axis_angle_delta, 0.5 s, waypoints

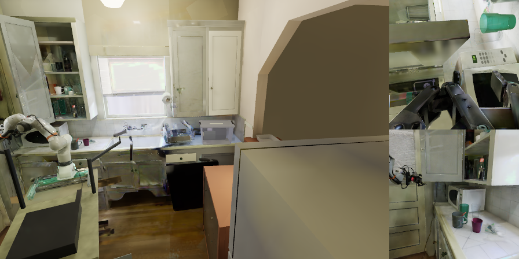R 516 426 329, 59 -79 -19, -6 19 -98, 45. Camera -2258 -447 1061, 88 -37 -31, -39 -92 0

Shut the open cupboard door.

position: -0.4 -1.2 5.1; rotation: 0.03 0.95 -0.31 4.5; gripper: 4.4
